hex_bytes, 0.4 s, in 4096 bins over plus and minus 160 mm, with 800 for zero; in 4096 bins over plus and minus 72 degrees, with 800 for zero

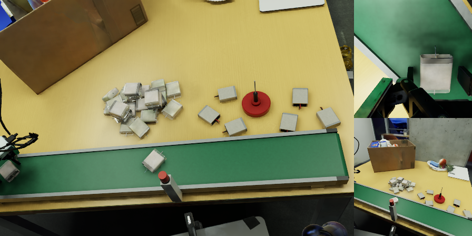R -673 818 397, 0 100 0, -68 0 -74, 64. Camera 871, -19 84 52, 98 22 0

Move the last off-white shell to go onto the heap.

8037FF8028007FA800C75
